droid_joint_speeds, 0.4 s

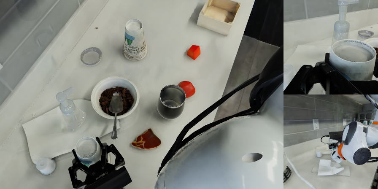R joints 24 14 23 -148 -107 102 -20, 480 182 111, 90 -39 -20, -41 -91 -1, 66. Camera 242 255 789, 27 -38 -88, -81 -58 0

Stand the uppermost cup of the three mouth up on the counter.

[-0.03, -0.56, -0.02, -0.09, 0.19, 0.30, -0.39, 0.25]
